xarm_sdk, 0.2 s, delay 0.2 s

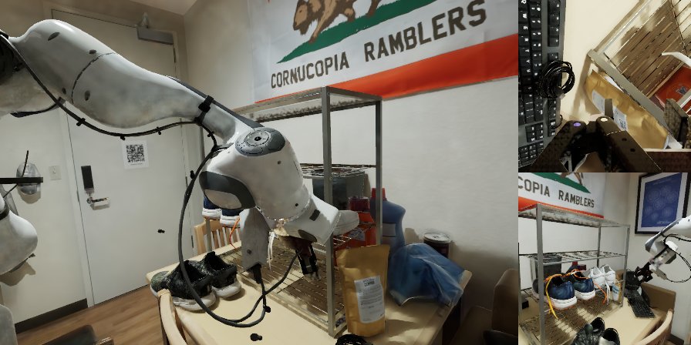R 548 -334 240, 56 16 -81, 54 67 51, 52. Camera 110 -657 514, 67 73 -12, 73 -68 -6
arm.set_servo_cartesian([547.8, -334.5, 239.6, 148.1, 16.6, 131.1])
arm.set_gripper_position(507)

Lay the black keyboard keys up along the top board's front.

arm.set_servo_cartesian([542.0, -394.3, 195.6, 142.2, 12.3, 128.8])
arm.set_gripper_position(510)
